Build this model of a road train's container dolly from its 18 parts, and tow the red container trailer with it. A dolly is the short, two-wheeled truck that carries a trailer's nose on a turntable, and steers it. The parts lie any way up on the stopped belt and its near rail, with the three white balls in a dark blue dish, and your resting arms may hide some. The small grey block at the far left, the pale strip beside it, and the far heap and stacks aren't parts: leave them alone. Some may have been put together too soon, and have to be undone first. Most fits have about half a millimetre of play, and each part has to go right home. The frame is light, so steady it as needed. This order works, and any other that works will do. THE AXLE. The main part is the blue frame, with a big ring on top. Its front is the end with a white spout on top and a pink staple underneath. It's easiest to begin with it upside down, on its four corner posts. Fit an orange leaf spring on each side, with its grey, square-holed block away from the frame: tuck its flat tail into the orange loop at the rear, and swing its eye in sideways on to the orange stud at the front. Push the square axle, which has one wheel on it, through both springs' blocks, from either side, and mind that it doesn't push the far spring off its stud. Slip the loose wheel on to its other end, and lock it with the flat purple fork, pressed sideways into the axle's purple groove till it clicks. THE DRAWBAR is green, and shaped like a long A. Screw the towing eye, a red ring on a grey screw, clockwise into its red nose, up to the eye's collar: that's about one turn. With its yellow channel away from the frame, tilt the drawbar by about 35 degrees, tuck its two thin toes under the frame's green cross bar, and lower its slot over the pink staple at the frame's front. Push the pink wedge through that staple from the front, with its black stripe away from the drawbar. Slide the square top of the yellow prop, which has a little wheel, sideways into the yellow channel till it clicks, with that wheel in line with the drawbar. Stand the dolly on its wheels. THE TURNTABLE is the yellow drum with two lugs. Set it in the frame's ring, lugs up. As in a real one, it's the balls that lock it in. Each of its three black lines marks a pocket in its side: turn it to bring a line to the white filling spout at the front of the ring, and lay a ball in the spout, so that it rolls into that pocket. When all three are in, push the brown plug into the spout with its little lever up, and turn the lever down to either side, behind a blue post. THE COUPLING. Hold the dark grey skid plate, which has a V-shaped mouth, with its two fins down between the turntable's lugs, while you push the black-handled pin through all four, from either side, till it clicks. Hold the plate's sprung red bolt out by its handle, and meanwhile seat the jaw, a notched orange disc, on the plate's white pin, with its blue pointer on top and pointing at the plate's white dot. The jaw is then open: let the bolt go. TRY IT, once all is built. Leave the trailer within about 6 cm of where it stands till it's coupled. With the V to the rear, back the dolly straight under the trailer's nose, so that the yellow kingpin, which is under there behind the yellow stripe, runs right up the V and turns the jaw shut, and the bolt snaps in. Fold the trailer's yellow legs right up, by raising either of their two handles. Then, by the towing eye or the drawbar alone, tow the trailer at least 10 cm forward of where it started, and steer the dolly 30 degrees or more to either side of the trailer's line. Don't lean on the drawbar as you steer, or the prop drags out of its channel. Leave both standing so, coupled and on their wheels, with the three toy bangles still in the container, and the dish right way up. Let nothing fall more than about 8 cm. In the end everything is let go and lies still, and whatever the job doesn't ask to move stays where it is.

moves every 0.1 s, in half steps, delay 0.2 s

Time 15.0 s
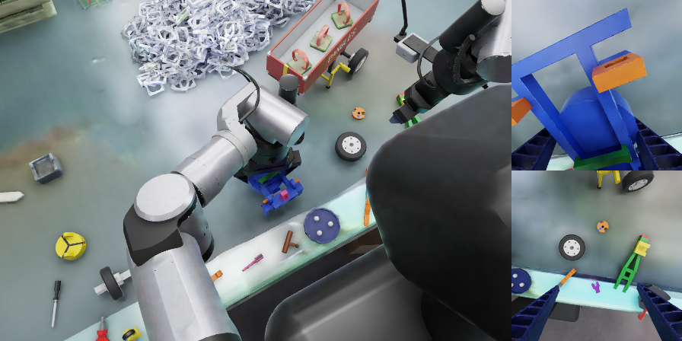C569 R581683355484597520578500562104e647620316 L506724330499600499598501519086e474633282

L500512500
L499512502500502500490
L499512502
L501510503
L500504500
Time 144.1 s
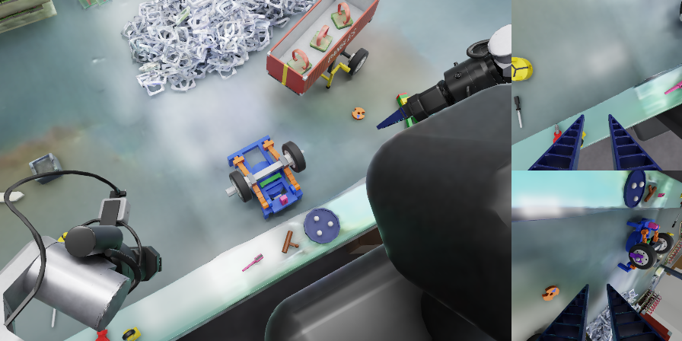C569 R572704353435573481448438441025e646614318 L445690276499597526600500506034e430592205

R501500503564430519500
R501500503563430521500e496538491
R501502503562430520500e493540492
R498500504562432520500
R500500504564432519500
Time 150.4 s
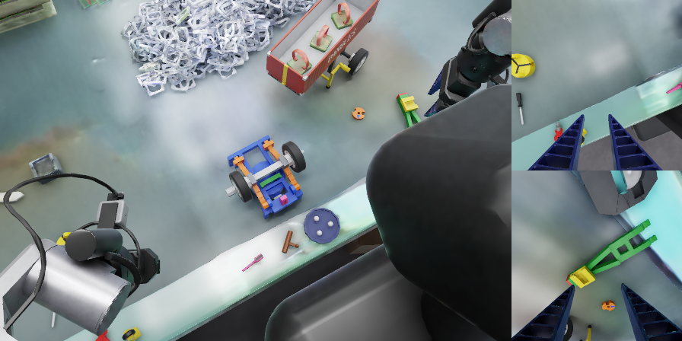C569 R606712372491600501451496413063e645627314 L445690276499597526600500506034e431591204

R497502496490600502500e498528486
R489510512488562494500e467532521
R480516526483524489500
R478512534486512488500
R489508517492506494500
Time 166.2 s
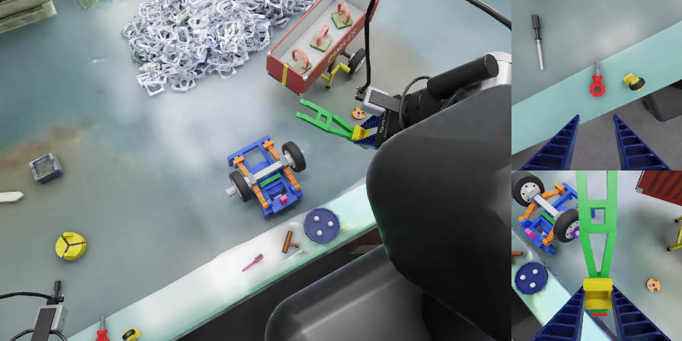C569 R556695344445582516528500596033e650629305 L418711235500597523600499505060e454622171

L499518497504500500500
L499518502506500501500
L502520501505498498500
L499516502504500500500
L498514504504500500500
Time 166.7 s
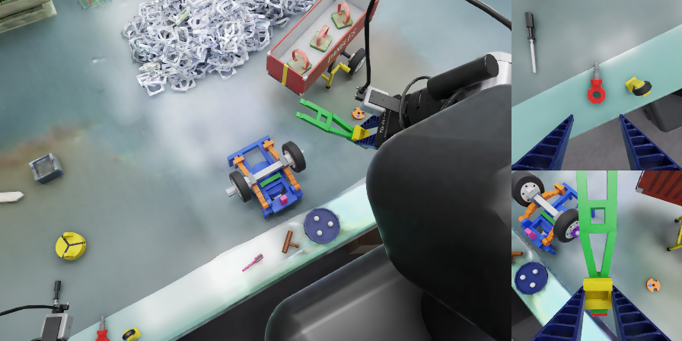C569 R556695344445582516528500596033e650629305 L419716235500596528600499505062e458627169

L500512504504500500500
L500512504504500500500
L501512503504500500500
L501508503
L501504503
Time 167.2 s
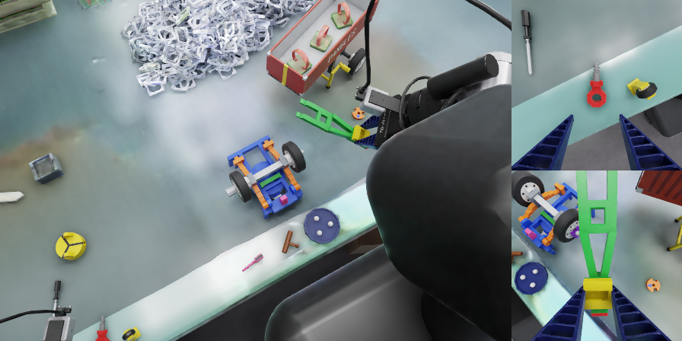C569 R556695344445582516528500596033e650629305 L419720235499595532600499505062e459629169

hold
hold
hold
hold
hold
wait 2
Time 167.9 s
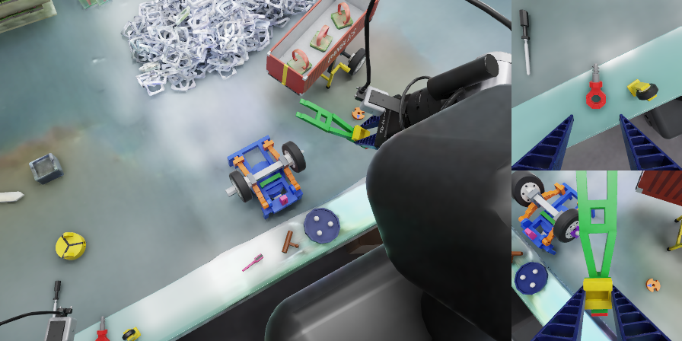C569 R556695344445582516528500596033e650629305 L419720235500595532600499505062e460630169

L499516506502502501500
L498530513
L499532511499500502500
L499524511
L501514507
L500512504
L500514504
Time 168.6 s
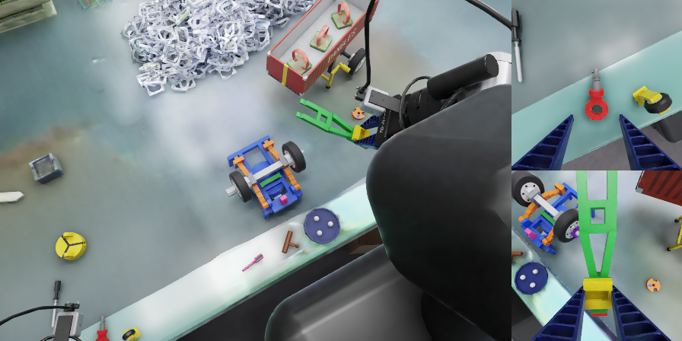C569 R556695344445582516528500596033e650629305 L418726238499594533600500504062e459634172

L500514504
L500512504
L500512504
L500512504
L499506502
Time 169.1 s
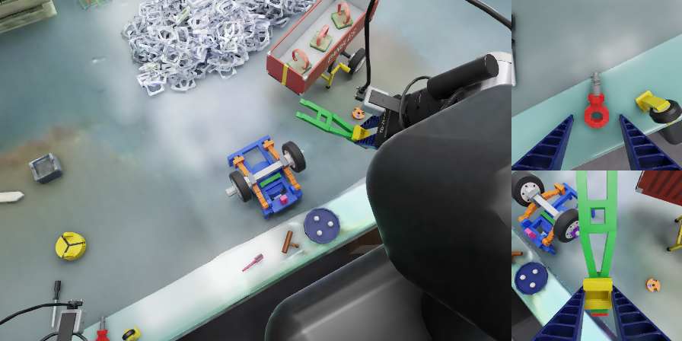C569 R556695344445582516528500596033e650629305 L418730239499595533600500505062e459635173

hold
hold
hold
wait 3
L500500500500500500460
L500500500500500500460
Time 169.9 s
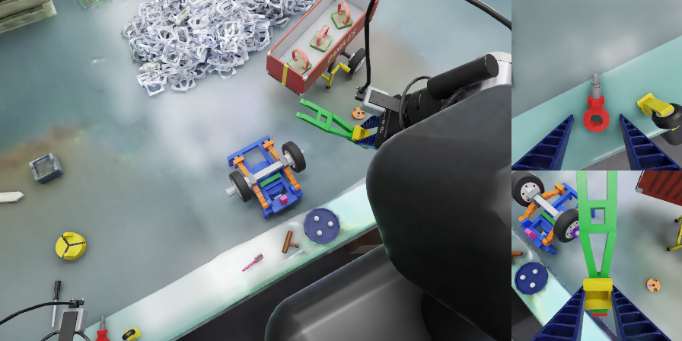C569 R556695344445582516528500596033e650629305 L418730239499595533600500505062e459636173

L500500500500500500460
L500500500500500500470
L500500500500500500470
L500500500500500500470
hold
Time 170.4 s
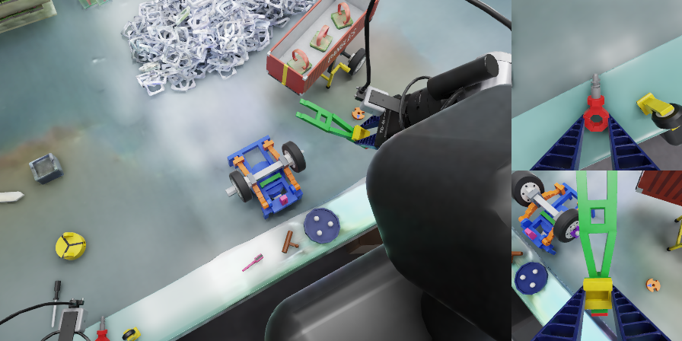C569 R556695344445582516528500596033e650628306 L418730239499595533600500505031e459635173

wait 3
R504464496492514503490 L500470500
R508428493483528503490 L502442501
R503424495482532504490 L508416506497502496490
R495434497482532504490 L515404510496504494490
R488454496485526503490 L515410514496506494490
R484468501489520504490 L517426511497506492490
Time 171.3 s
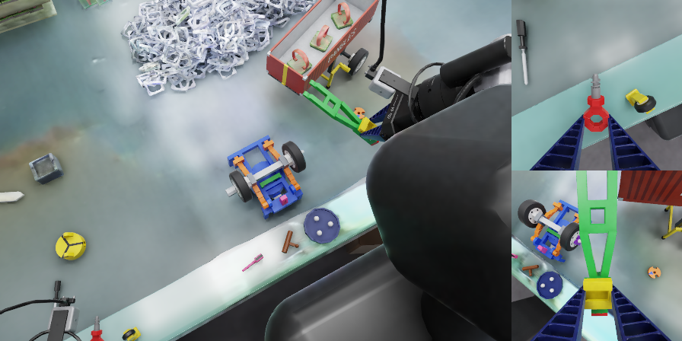C569 R557682343447583517550515585033e651624308 L420715240501595531600497504031e457629171

R483476498487520503490 L515432510497504492490
R478482495487520503490 L523436516496504491490
R474486494487520503490 L532438525494506490490
R473488491487520503490 L533442528494506490490
R467492490487520503490 L537450532495506488490
